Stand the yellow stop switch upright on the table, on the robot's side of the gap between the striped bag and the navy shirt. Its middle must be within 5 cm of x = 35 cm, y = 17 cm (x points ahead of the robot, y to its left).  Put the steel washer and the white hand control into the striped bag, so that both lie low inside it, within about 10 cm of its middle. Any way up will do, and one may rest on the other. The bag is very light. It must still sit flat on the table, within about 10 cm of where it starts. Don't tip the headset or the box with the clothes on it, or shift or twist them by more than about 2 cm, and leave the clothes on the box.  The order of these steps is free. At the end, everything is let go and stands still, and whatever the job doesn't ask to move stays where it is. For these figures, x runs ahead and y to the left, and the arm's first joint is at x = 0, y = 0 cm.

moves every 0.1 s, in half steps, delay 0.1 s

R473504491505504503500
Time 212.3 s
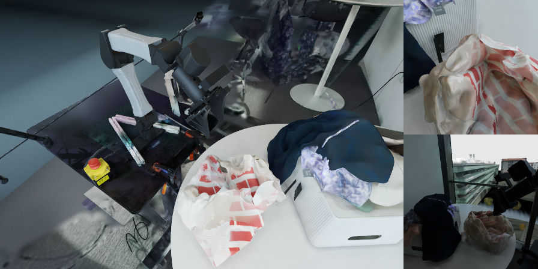C544 R506608367563564456443501418074

R447508485510510507500
R398516471520518514500
R361526470529522522500
R336534478537522525500
R329542492542520528500
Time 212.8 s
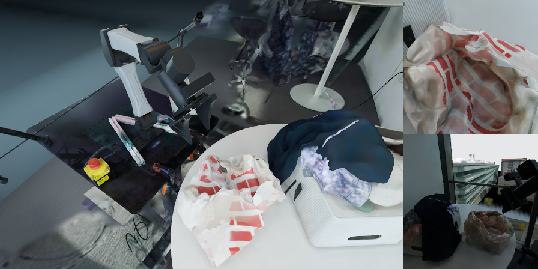C544 R490609358554569452431504428074

R331548511546516528500
R334550521549514527500
R339554530552514526500
R340558538554514525500
R341556549553514524500
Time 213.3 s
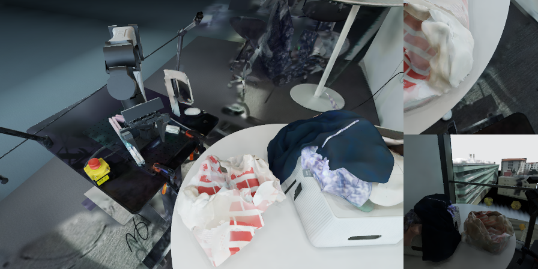C544 R451615353529587461414506450074

R344552555549514523500
R347550564547514522494
R345548567547514522494
R348548571546514521500
R350546574543514522500
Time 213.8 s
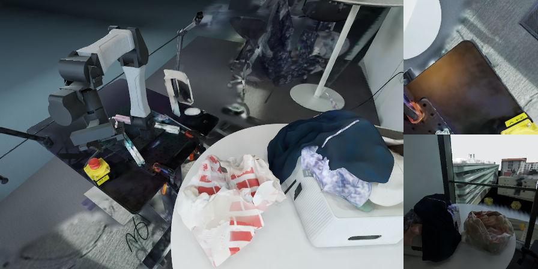C544 R422623361513597479406506467067

R372540572537510519500
R393538569535508515500
R426534557530502511500
R447530547526500506500
R472524533521498502500
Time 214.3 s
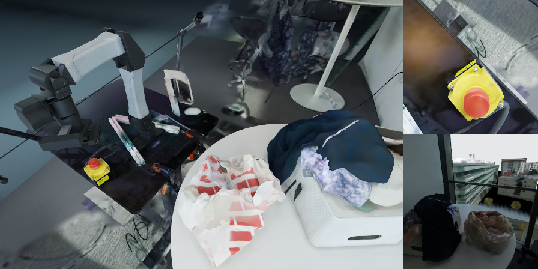C544 R399628370501600493402499480068

R486520522516496499500
R498520517513496497500
R501518516511496496500
R502518514512498495500
R502516514511498496500
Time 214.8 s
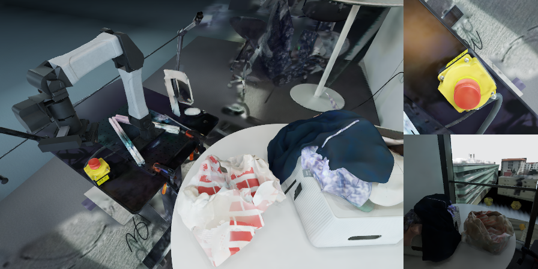C544 R396629372499600497402498479068

R501514512509498496500
R501510512508500497500
R501504507
R502502505
R503500504
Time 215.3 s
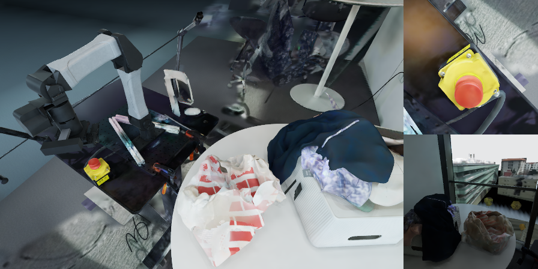C544 R396630373500600501402500478068

R503500504
hold
hold
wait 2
R503520490498500499495
R504538479498500499495
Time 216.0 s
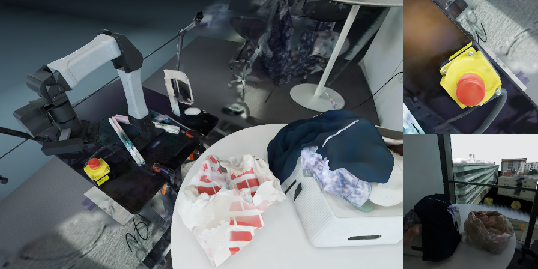C544 R396631374501600502402501478067

R506572465
R506592449
R505596446494500504500
R498586450490500506500
R492562458486502506500
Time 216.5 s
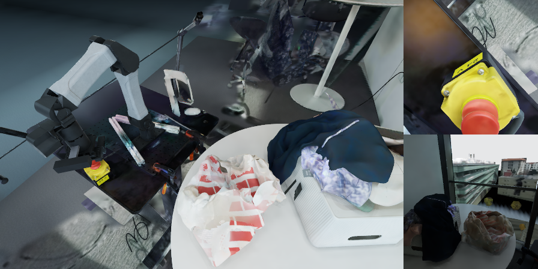C544 R399647372504600508403505478064

R491546464485502508500
R491526469487502507494
R493514474490502506494
R496504478492500503500
R498502481494500504500
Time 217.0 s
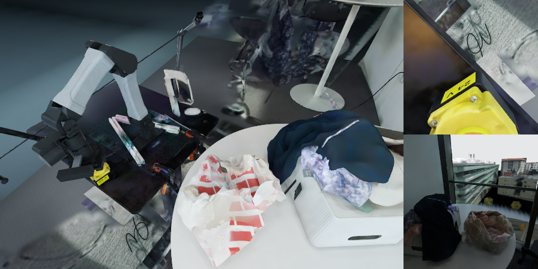C544 R398653369501600504402502479058

R501502485
R500502487
R499500488
R499500493497500501494
R500500496498500499494
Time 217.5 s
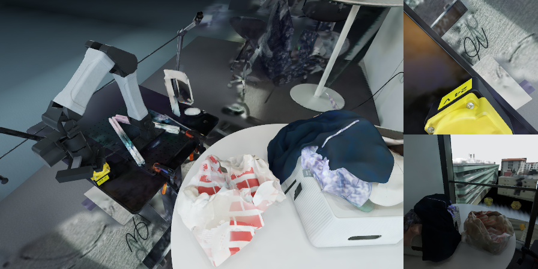C544 R398653368500600502402501479053

hold
hold
hold
hold
hold
R501498498500500500460
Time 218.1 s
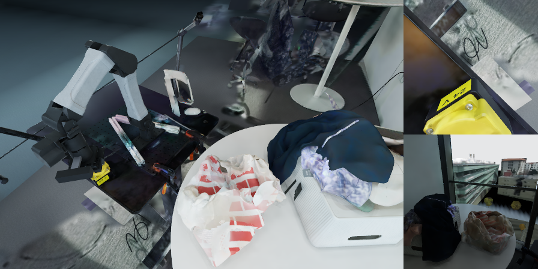C544 R397653368500600502402501479052

R500498500500500500460
R502498501500500500462
R500498500500500500468
R500498500500500500468
R500498500500500500468
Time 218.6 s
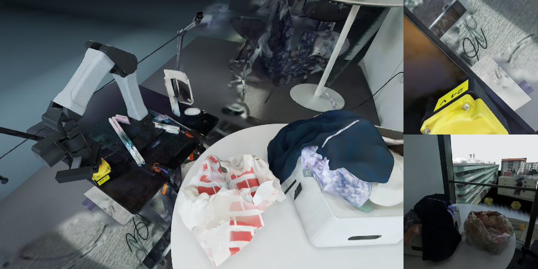C544 R397653368500600501402500479033

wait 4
R500472500
R500444500
R514398494500492500490
R531364491499484502490
R580370484499462502490
R620386485500444500490
R650414491504432500490
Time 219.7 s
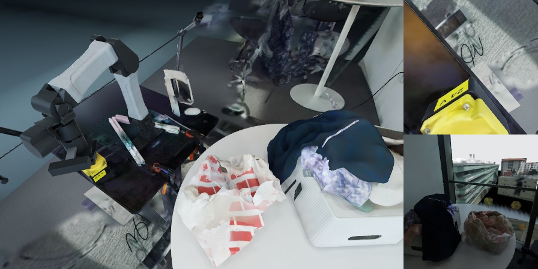C544 R403636360499600498406498466033

R655434495506428501490
R649446502502428501490
R645450506497428501490
R641458522493428501490
R638464537491426500490
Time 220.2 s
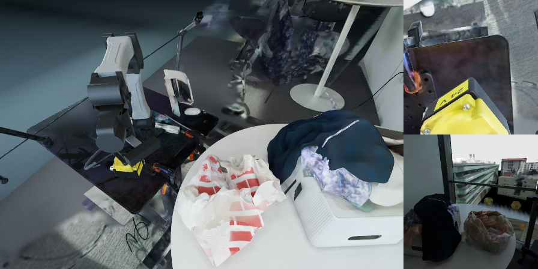C544 R441625357500600500442500418033

R635474557492426498490
R631476569494426499490
R627480578495426497490
R624484583496428498490
R621484588495430497490
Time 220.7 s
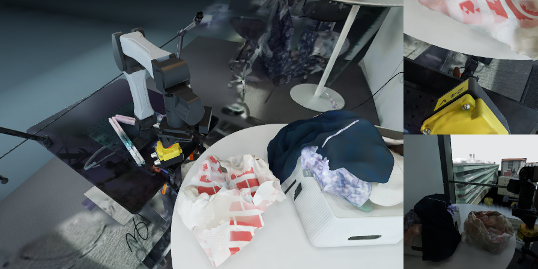C544 R472624371501600499496500400033

R620486590495432497490
R623492589496436498490
R624498587498438499490
R630502575497446496490
R636504569495450493490
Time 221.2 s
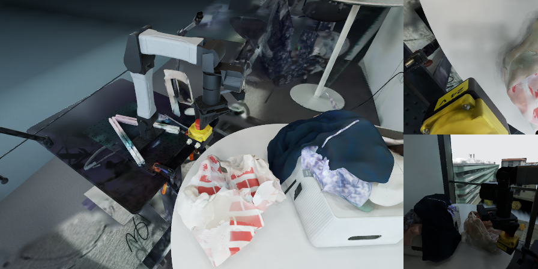C544 R496623390501600500540499408033

R645514551496460491490
R652522537495466488490
R634556519496476494490
R614584510496480498490
R564602501498488504490
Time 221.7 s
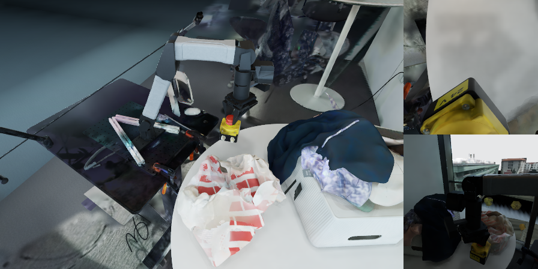C544 R524631401503600500561498421033

R533602497498492504490
R514580494499496502490
R510562494499496502490
R510546494
R512540495
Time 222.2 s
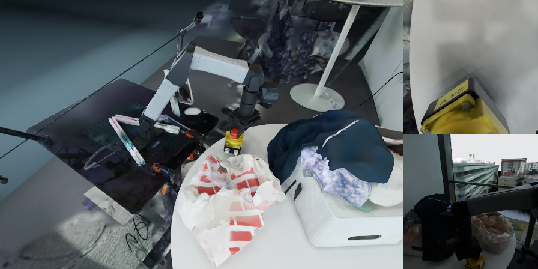C544 R529650402497600501564502423033

R505526494
R504514493
R503508495
R501506494
R498504495
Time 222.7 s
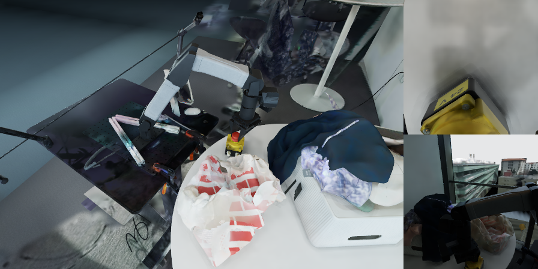C544 R530652402498600500564501423033

R498504495
R497504496
R497502496
R497502496
R497500496
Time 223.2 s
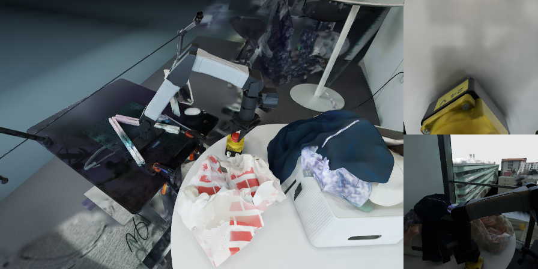C544 R530653402498600500565502424033

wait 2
R499500497500500500528
R499500497498500499528
R498500499498500499527
R502498501498500499508
R507494499
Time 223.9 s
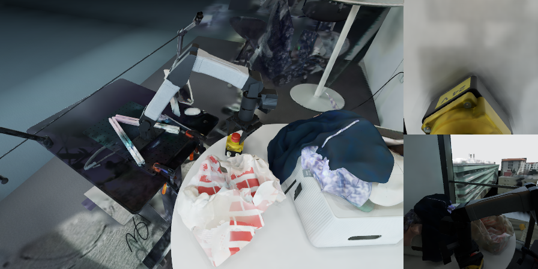C544 R529654401497600500565502424060

R507492499
R507492499
R506492501
R506468501
R507444499
R490414520501514498500
R463400542502526501500
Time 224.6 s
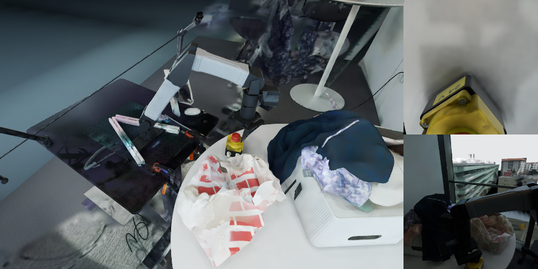C544 R531649401500600499565500424060

R424428580504548506500
R400456613503566508500
R387484631504580509500
R387506634504588509500
R399526628502594505500
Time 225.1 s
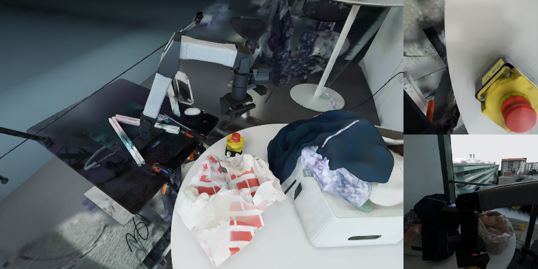C544 R516638420499600499537500407060

R410538629502596501500
R422552622501592498500
R432564616502588496500
R450566598501578494500
R462562584501570494500
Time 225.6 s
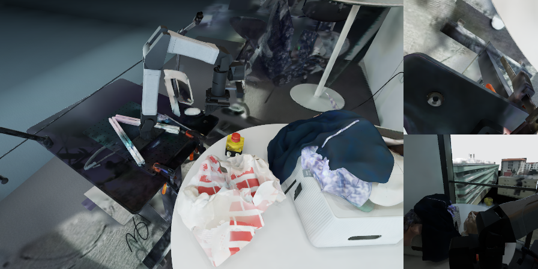C544 R497648441495600498490497401060

R479546563502554492500
R489534548504544493500
R499518529504530493500
R500510518503518495500
R497504510501510498500
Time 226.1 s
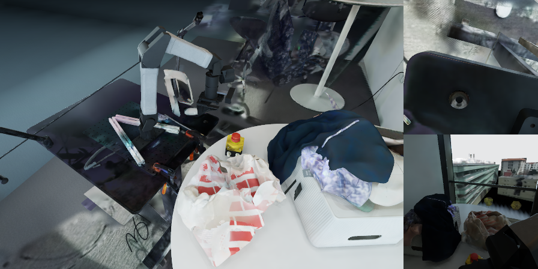C544 R495654449498600499467498405060

R493504505502506501500
R489504504
R489504504
R489502504
R492500503
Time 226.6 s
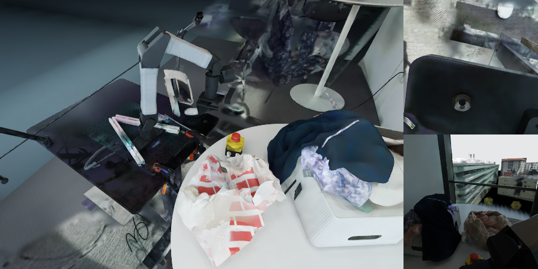C544 R495654450499600499465499406060

R496500503
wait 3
R515522501
R530542502
R538566504
R543586504
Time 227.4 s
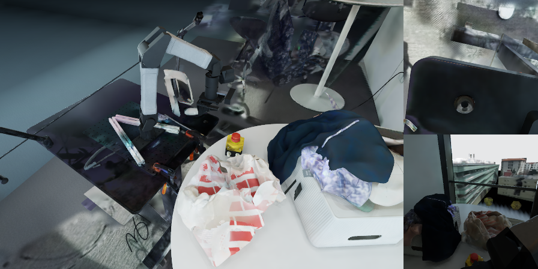C544 R496658451499600499465499406060

R533576501
R523562498
R514548494
R512542495
R510534494
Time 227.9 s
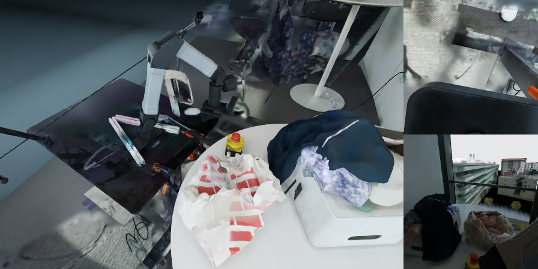C544 R499667452500600499465499406060

R506526492
R506520492
R503518490
R501518489
R501518489
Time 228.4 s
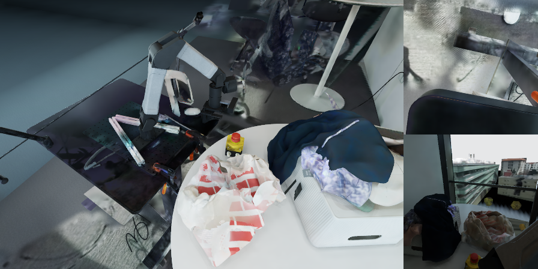C544 R500669452501600500465500406060

R500516491
R499508497
R500504500
hold
hold
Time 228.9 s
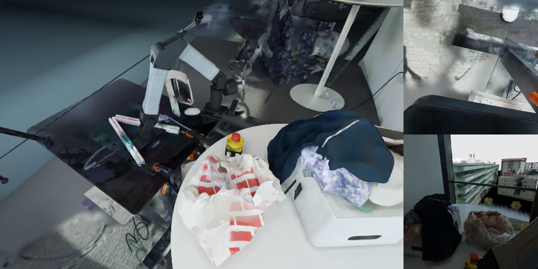C544 R500670451499600500465499406060

R498504499497500501460
R500504500498500499460
R496504498497500501460
R497502496497500501474
R496502496497500501481
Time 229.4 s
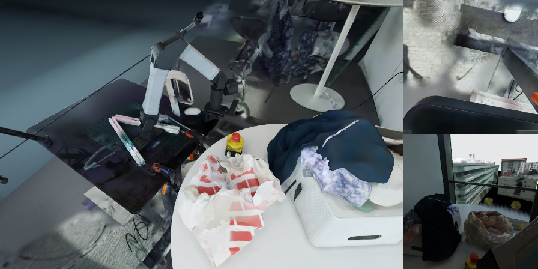C544 R501670451499600501465500406020

R496502496497500501481
R497502496497500501481
R497502496
R496502496
R497502496
R497502496
R497502496
R497502496
R497502496
R497502496
R496476494
R497450492
R502402479496504500490
R512356472496506496490
R534332446492514485490
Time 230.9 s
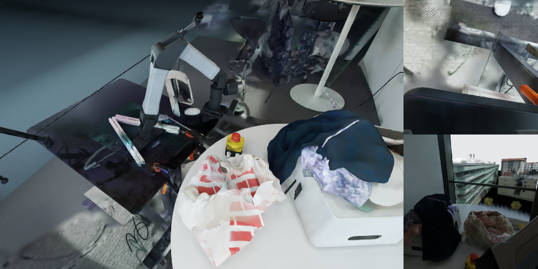C544 R499667449494600496465494407020

R543328416487520478490
R539356383478528478490
R532382362471532483490
R524400351466532483490
R523404348463532479490
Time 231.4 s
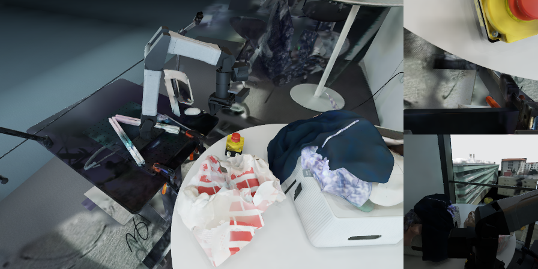C544 R509642427503598481446485417020

R516408344462534474490
R508408343461534471490
R499412338462534469490
R493418337460534468490
R487426336459532466490
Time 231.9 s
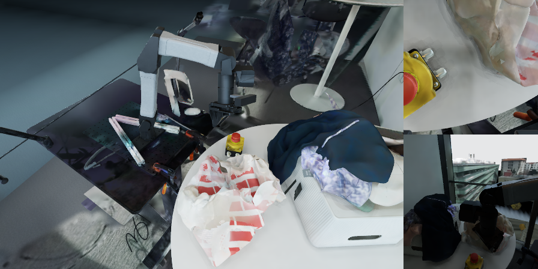C544 R509633395502590457426472439020

R482434336457530465490
R475442337458530468490
R477444338458530468490
R487456341460526468490
R491464345463520470490
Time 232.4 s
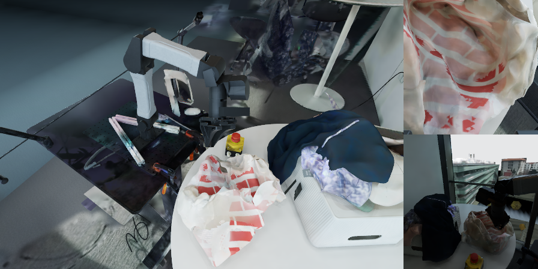C544 R500629363498577436411470466020

R504480368472510475490
R514492388479502476490
R525498421485496481490
R529504443491492487490
R530496468495490488490
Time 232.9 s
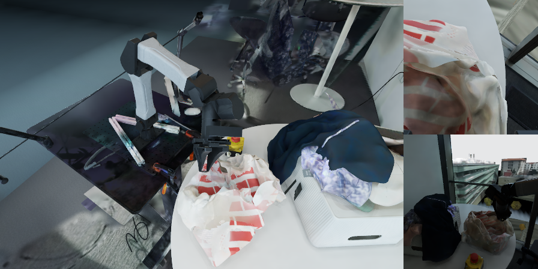C544 R497632344497570428407472477020

R527486482497490487490
R522480493498492486490
R518482496500494487490
R517482497499494488490
R514482498501494489490
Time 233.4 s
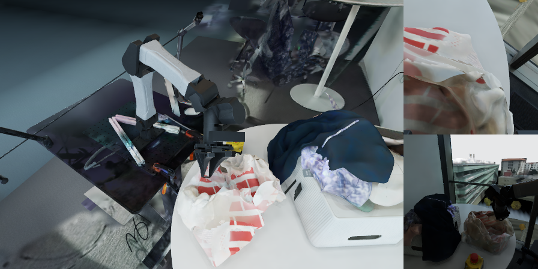C544 R499633341499569427407473476020

R513482500500496491490
R510482498500498491490
R507482499497498492490
R506480496496500494490
R504480497496500496490
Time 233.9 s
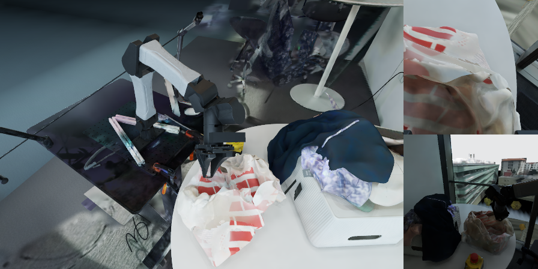C544 R500633341502570429407476474020

R502484496
R501488498
R501492498
R501496498
hold
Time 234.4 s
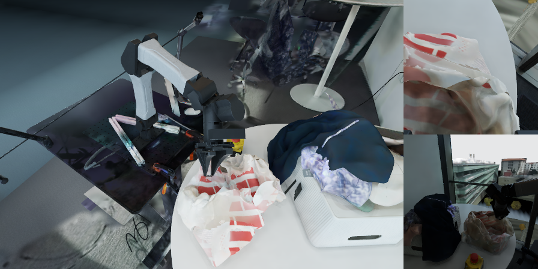C544 R501631341503569428406477474020

hold
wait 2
R502524492
R506550483
R514588471
R515628465
